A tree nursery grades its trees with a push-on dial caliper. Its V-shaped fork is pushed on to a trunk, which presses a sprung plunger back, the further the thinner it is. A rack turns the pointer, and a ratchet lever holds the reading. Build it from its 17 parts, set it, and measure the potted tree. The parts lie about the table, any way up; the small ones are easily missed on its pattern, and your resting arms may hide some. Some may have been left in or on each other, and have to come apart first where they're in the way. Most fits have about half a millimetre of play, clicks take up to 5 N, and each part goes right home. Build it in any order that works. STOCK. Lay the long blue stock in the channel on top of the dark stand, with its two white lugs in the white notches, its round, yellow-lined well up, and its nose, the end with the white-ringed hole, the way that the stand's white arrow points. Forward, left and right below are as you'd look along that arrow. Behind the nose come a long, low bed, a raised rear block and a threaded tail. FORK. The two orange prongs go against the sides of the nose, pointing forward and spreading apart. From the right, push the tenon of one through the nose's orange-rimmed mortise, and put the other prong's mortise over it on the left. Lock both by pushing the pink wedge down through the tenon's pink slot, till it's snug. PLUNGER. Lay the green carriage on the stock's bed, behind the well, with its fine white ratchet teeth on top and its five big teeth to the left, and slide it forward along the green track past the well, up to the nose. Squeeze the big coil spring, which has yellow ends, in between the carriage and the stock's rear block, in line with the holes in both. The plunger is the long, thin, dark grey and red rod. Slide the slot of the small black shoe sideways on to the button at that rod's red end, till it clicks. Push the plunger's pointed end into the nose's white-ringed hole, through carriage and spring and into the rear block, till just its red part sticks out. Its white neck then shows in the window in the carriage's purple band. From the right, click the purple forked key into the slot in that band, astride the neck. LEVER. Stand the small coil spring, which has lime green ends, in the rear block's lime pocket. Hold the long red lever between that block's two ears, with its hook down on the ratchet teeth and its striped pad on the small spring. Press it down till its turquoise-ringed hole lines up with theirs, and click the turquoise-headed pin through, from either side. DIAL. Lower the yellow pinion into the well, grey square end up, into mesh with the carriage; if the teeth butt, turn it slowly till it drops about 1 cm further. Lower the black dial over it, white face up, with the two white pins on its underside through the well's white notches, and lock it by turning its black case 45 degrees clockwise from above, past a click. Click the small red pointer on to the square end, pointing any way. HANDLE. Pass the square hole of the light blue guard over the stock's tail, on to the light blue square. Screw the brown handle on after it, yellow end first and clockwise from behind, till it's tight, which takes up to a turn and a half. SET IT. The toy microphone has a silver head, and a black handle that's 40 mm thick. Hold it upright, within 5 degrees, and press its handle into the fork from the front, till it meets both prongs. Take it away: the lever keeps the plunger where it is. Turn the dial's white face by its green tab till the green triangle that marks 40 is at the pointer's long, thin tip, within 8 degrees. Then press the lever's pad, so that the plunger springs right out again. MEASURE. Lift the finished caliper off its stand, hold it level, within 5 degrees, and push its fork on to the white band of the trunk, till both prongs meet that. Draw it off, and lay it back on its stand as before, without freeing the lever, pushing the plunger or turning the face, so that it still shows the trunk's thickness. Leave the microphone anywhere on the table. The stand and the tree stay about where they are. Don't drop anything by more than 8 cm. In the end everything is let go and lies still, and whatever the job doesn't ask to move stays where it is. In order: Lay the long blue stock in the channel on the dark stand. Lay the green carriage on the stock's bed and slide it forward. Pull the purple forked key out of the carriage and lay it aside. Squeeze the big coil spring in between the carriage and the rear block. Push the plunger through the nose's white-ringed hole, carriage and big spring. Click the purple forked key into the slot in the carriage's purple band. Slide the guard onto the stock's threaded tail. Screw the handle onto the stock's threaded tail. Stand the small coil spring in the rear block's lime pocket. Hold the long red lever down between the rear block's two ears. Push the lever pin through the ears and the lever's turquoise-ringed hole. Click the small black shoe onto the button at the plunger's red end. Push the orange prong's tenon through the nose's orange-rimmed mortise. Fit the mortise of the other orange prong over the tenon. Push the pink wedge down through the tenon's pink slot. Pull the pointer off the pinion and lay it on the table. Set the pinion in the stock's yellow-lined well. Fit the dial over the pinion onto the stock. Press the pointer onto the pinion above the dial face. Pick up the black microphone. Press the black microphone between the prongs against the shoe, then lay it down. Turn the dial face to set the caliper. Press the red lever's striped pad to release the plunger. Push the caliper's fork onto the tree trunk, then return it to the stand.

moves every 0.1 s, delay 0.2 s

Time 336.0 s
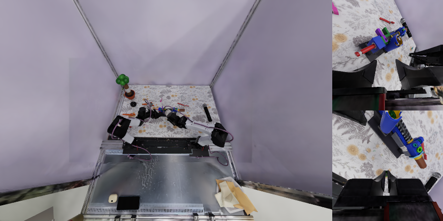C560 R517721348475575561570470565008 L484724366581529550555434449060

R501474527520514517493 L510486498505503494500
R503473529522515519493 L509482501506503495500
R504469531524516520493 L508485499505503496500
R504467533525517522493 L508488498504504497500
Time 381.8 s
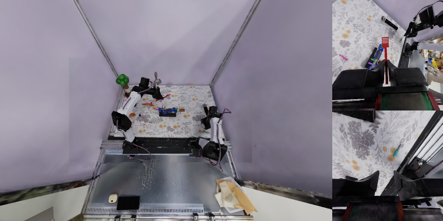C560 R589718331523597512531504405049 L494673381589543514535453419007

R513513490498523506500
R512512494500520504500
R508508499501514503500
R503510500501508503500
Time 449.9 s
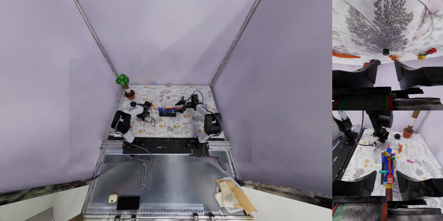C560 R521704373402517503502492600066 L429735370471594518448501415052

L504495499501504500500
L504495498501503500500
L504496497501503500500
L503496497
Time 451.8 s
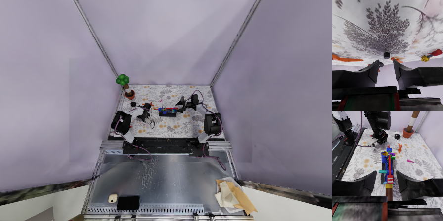C560 R521704373402517503502492600066 L430738371472594522441501419044

L496514500
L497512501
L497509501
L498507502
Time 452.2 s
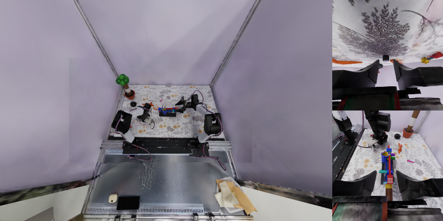C560 R521704373402517503502492600066 L429740370472594520442500419044

L497507501
L497506501
L497506501
L498506501
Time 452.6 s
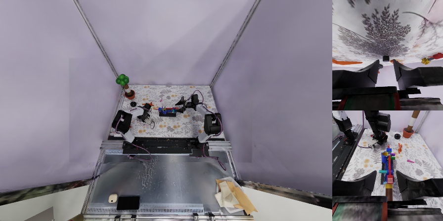C560 R521704373402517503502492600066 L429741370472594521442501419044

L499504501
hold
hold
hold
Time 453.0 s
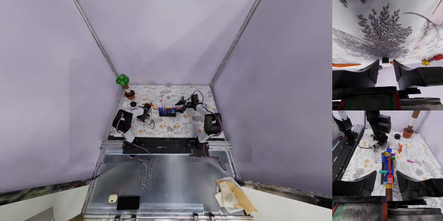C560 R521704373402517503502492600066 L428742371471594519443499418044

hold
L501499500499500499460
L501499500499500499460
L501499500500500500470
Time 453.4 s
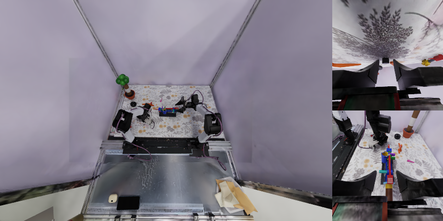C560 R521704373402517503502492600066 L428743371472594519443500418038

L501498501500500500480
L501498501500500500480
L500498501500500500480
L501498501
L501498501
L501498501
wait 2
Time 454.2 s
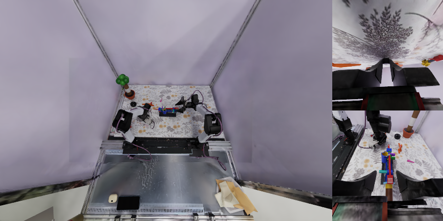C560 R521704373402517503502492600066 L428743371472594519443500418021

hold
hold
hold
hold
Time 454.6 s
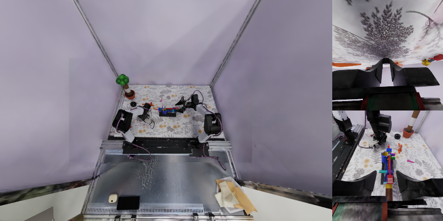C560 R521704373402517503502492600066 L428742371472594519443500418021

R500503499499500496482 L500493496498500500490
R501506497497501493482 L501485490495500499490
R501505498497501491468 L507480491494499494490
R502502502499502490480 L512476493494497488490
R501501502500502489468 L518476496494495482490
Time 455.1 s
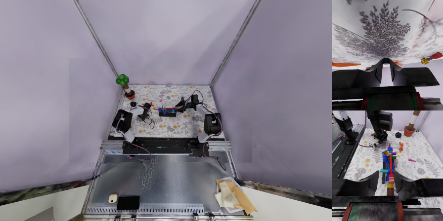C560 R522705372402520503502495600047 L428741370472595516443497418021

R501502501500502488480 L521478496493493478490
R503505500499502485476 L523482495492492476490
R506505500499502482488 L525484494491492474490
R510504502499502478495 L527484494491491473490
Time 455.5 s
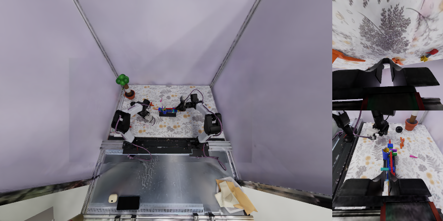C560 R522706372404528504503498600009 L433734372486598511445502416021

R513506502498502475500 L528485495490491473490
R516507503497503472500 L529485496490491473490
R518508502496503471500 L529487496489491473490
R519507501496503470500 L529489495488491472490
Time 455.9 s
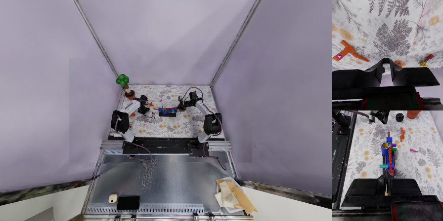C560 R524706373411544505505498600000 L439728373509599506453509412022

R520506502496503470500 L530488495488492472490
R520506501496503470500 L531487496488492471490
R521505501496503470500 L532485497489492471490
R520505501497503470500 L532484498489491471490
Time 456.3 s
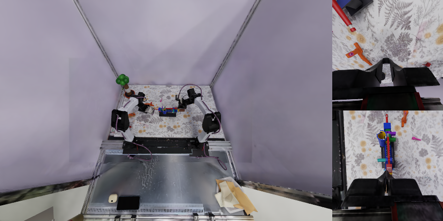C560 R527707375424565505507500600000 L445724375532595500462512408022

R519504502497504470500 L532483499489491471490
R517506503498504471500 L532482500489492470490
R515509505498505473500 L532481501489492470490
R512512505499504477500 L532480502489492469490
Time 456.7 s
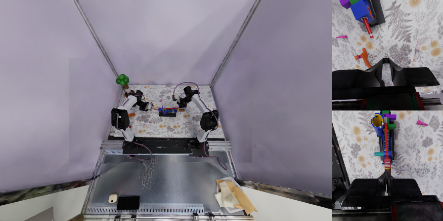C560 R531708376443582504508500600000 L452720376553585496472513405022

R508512505500504481500 L532478502489492469490
R505510504501503487500 L532477504489492469490
R503507504502502492500 L531476506490492469490
R503502505502502495500 L524480506493494476490
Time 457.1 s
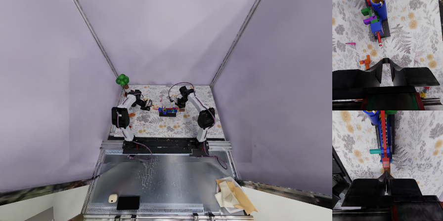C560 R532713377460592503509501600000 L458717377572569494482510402022

R503505503502502496500 L522481507494494476490
R503510501501502497500 L520483506494494476490
R503510501500501497500 L517487505494495479490
R502507501501501497500 L515493502493495481490
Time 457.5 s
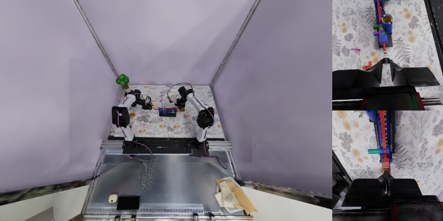C560 R532715377463593503509501600000 L464712379584554495490507401022

R501501503502501497500 L515496500493496482490
R501501503502501498500 L513501497493497486490
R501501502501501498500 L511502496494499489490
R501501502501501498500 L510502496496500492490
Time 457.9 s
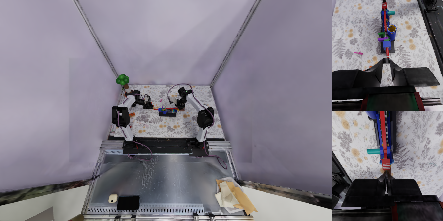C560 R533716377464593502510501600000 L467711380591542498496504400022

R501501502 L509504494496500493490
L507505493495500494490
L507504493496500494490
L507500494497501494490
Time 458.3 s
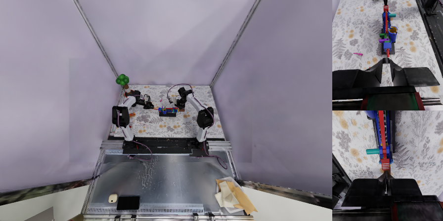C560 R533716377465594503510501599000 L468712380592539499497503400022

L507500494497501494490
L506499494497501494490
L506499494497501494490
L506500494497501495490
